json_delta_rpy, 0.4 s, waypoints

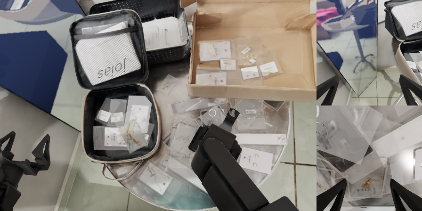R 478 -252 15, 0 -1 -100, -39 -92 1, 73. L 443 239 117, 93 3 -38, 3 -100 -1, 99. Camera 378 -206 750, 28 16 -95, 14 -98 -13

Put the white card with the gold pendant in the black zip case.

{"right": {"position": {"x": -0.6, "y": 1.4, "z": -0.8}, "rotation": {"roll": 0.1, "pitch": -0.1, "yaw": 0.0}, "grip": 0.62}}
